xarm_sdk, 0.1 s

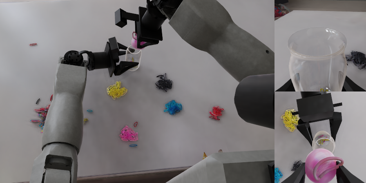R 595 67 177, 0 28 -96, 100 -1 0, 42. L 602 78 55, 17 -97 -18, -98 -18 0, 52. Camera 98 165 938, 39 -10 -92, -7 -99 7
right.set_servo_cartesian([594.9, 66.7, 177.4, -179.9, -16.4, 89.4])
right.set_gripper_position(395)
left.set_servo_cartesian([602.1, 78.3, 55.0, -179.7, -79.5, -80.2])
left.set_gripper_position(496)

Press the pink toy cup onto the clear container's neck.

right.set_servo_cartesian([598.2, 74.9, 167.6, -179.9, -16.1, 89.8])
right.set_gripper_position(0)
left.set_servo_cartesian([602.3, 78.3, 55.2, -179.9, -79.4, -80.1])
left.set_gripper_position(433)
